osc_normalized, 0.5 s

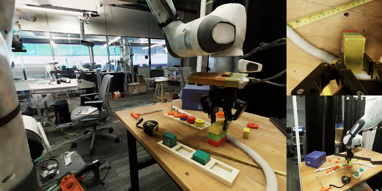R 530 -141 60, 0 0 -100, 6 100 0, 32. Camera 61 -307 261, 64 74 -21, 75 -66 -3

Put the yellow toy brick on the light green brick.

[-0.001, 0.001, 0.012, 0.000, 0.000, 0.000, 0.87]
